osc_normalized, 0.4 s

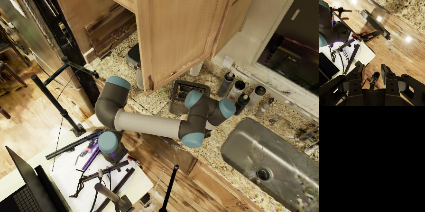R 263 -375 399, -37 24 -90, 48 -78 -40, 31. Camera -110 -497 1435, 35 30 -89, 65 -76 0

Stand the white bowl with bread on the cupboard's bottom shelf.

[-0.024, -0.115, -0.126, -0.218, 0.073, -0.197, 0.26]
